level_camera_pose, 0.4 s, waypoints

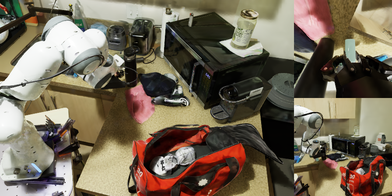R -201 990 1080, -3 84 54, -99 3 -10, 40. Camera 1059, 0 73 68, 100 0 0
R450748520497584554401503490040

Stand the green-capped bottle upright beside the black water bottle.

R452748518491562578401501487000
